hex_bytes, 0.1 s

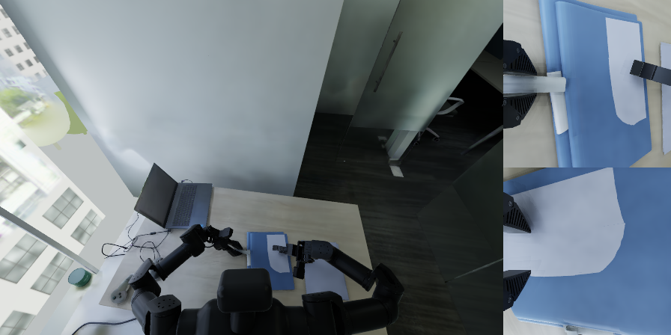R 163 1221 481, -46 80 37, -86 -51 3, 44. L -56 1232 473, 66 75 -7, -11 0 -99, 21. Camera 1254, 1 74 68, 100 -1 0

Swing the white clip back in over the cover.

8008037FA80080080094A8218667E78378037A1960
